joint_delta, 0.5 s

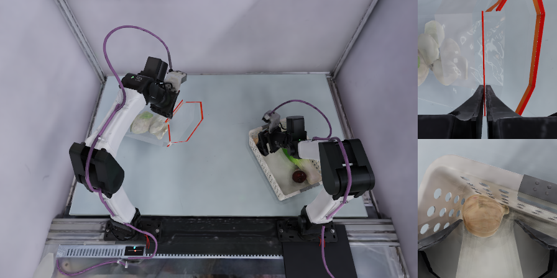R joints 7 97 37 14 -35 -17, 346 -177 28, 51 63 -59, 67 -72 -18, 59. L joints -18 100 99 -62 7 10, 366 171 211, 40 -26 -88, -49 -87 4, 1. Camera -171 9 958, 50 3 -86, 1 -100 -3

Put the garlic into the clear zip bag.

R519516498527517531486 L500500500500500500499
